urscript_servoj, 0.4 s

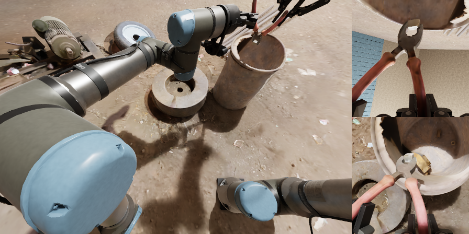R joints -84 -94 -59 -110 99 46, 520 -349 518, 11 14 -98, -63 -75 -18, 16. L joints -117 -113 -85 6 60 174, 578 -288 497, 54 -82 -19, 80 57 -19, 14. Camera 70 -37 747, 43 3 -90, 1 -100 -2
servoj([-1.4739, -1.6420, -1.0355, -1.9135, 1.7241, 0.8008]) # right
rq_move(208) # right
servoj([-2.0463, -1.9701, -1.4776, 0.1088, 1.0502, 3.0452]) # left
rq_move(215) # left

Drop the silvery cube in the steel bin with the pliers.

servoj([-1.4815, -1.6507, -1.0236, -1.9202, 1.7258, 0.7833]) # right
servoj([-2.0593, -1.9772, -1.4683, 0.1092, 1.0718, 3.0403]) # left
rq_move(255) # left
